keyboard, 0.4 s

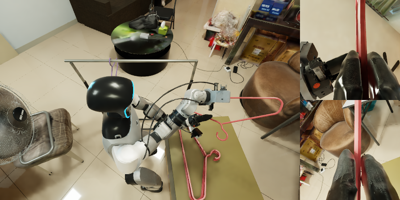R 335 511 378, 93 32 18, -3 57 -82, 6. L 284 603 335, 72 -69 -9, 64 60 49, 7. Camera 1584, 0 81 58, 100 0 0

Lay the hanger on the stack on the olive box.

R> d1 r3 l1 x6 L> a1 z15
